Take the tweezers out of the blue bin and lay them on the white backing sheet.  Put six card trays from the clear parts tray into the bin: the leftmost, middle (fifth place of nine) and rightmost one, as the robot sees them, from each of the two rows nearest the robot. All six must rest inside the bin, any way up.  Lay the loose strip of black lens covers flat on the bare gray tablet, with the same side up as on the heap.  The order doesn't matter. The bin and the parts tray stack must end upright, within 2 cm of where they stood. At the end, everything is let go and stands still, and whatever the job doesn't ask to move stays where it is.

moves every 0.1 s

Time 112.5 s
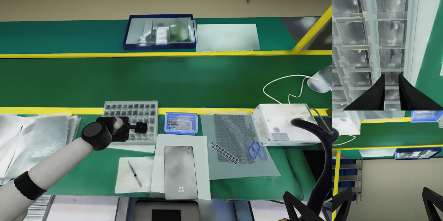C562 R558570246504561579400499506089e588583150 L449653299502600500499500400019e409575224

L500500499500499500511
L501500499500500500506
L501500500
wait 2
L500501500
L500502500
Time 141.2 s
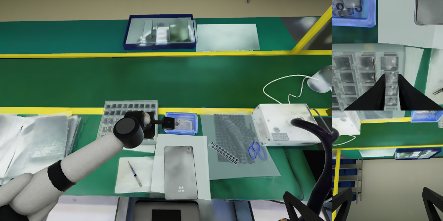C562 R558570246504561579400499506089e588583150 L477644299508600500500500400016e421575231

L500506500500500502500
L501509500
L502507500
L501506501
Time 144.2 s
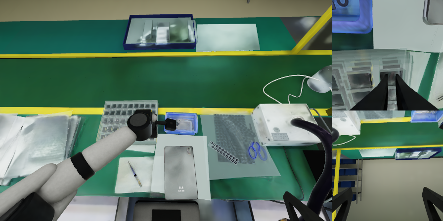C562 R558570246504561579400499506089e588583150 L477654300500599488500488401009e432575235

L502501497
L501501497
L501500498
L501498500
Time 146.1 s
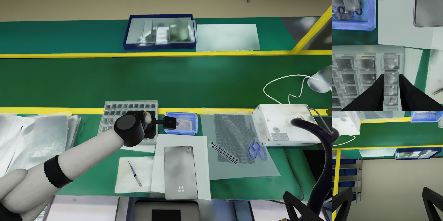C562 R558570246504561579400499506089e588583150 L478643299508600500499500400019e422569233

L498499501
hold
hold
L500502501
L500505501
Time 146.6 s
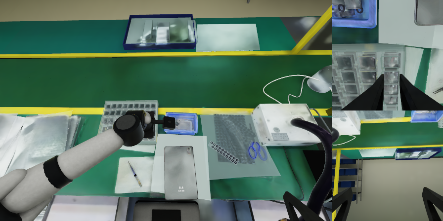C562 R558570246504561579400499506089e588583150 L478643299508600500500500400019e422569232

L501505500
L501506499499501501500
L500507500
L502507500500501502500
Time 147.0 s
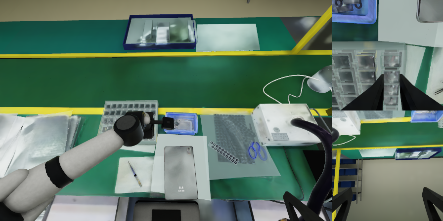C562 R558570246504561579400499506089e588583150 L476645299507600500501500400019e423570232

L504508499
L505505499
L503503500
L502501501
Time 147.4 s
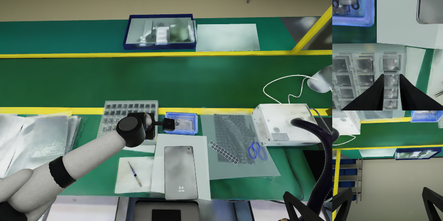C562 R558570246504561579400499506089e588583150 L477647299506600500500500400019e423571233

L502501501
L502501501
L503501500
L503501500
hold
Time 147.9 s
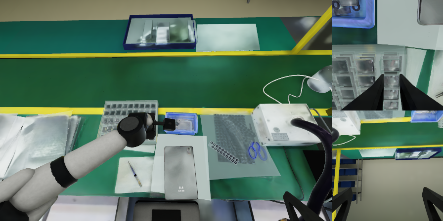C562 R558570246504561579400499506089e588583150 L477647299506600500500500400019e424571233

hold
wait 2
L500503500504500501500
L500505500508500501500
L501508498507500503500
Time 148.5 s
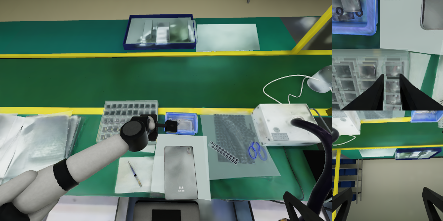C562 R558570246504561579400499506089e588583150 L479648299505600507498507400019e424572232

L496509500506498506500
L498508501504499503500
L502509501
L499509500
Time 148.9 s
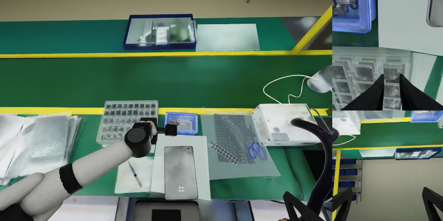C562 R558570246504561579400499506089e588583150 L477652299501599511499511401019e424574232

L500508499
L501504499
L501503499
L500502499500499500492
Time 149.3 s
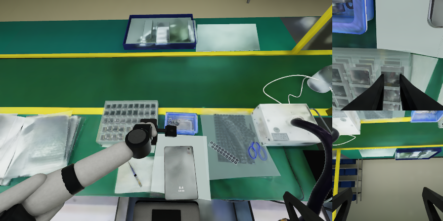C562 R558570246504561579400499506089e588583150 L477654299501599511499511401017e424575232

L500502499500499500492
hold
hold
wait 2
L501501500500500500506
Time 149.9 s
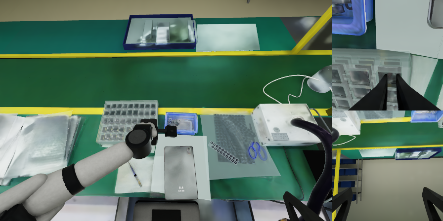C562 R558570246504561579400499506089e588583150 L478654299501599512499512401012e424576232

L501500500500500500506
hold
L501501498
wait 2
L500499500
L501497501
L501494502
L501492503
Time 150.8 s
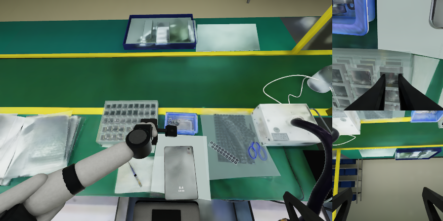C562 R558570246504561579400499506089e588583150 L478654299501599512499512401016e424575232

L501486503
L500481502
L499475502497500496500
L497473502494500493500
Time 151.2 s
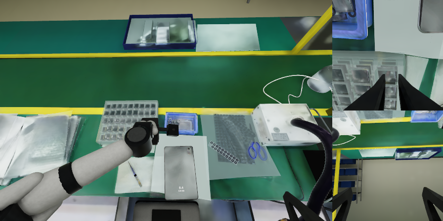C562 R558570246504561579400499506089e588583150 L479649297504600507500507400016e424573232

L491478505494500495500
L493481505494501498500
L498488503496500499500
L498491505
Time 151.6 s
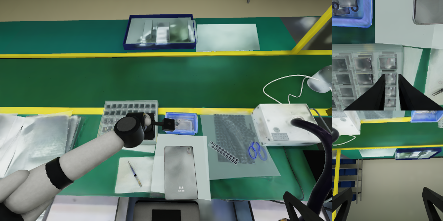C562 R558570246504561579400499506089e588583150 L477645298508600499500499400016e422570232

L501493503
L500494503
L500494503
L499495502
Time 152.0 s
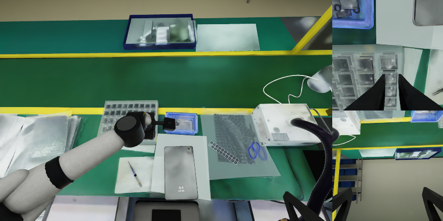C562 R558570246504561579400499506089e588583150 L478644298508600500500500400016e422570232

L499497501
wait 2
L500502500
L500506500500500501500
L500505500
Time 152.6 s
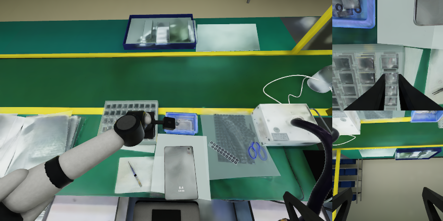C562 R558570246504561579400499506089e588583150 L477644299508600500500500400016e423569233

L500506501
L501508500501501501500
L500509500501501502500
L500510500
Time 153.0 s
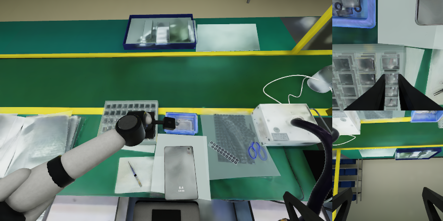C562 R558570246504561579400499506089e588583150 L477645299507600499500499400016e423570233

L500509500
L500506500
L500504500
L500504500
L500504500
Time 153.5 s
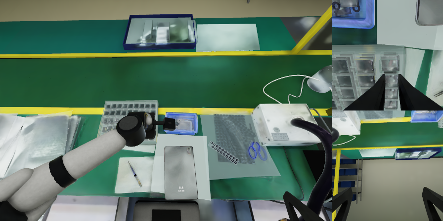C562 R558570246504561579400499506089e588583150 L477646299507600499500499400016e424570233

L500504500
L501503500
hold
hold
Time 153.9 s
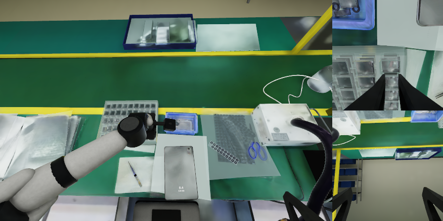C562 R558570246504561579400499506089e588583150 L478647299506600500500500400016e424571233

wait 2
L499506500500500502500
L500509500
L502508499
L501506500500500501500
